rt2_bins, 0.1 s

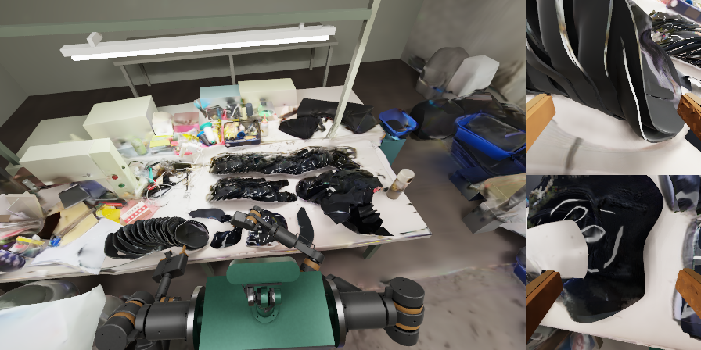R 478 119 76, 21 37 -91, -16 -90 -40, 67. L 358 430 90, 94 1 -35, 13 -94 33, 72. Camera -128 -4 1213, 65 -1 -76, -4 -100 -2

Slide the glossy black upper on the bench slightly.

0 129 130 123 128 128 128 21 128 128 128 128 128 128 1
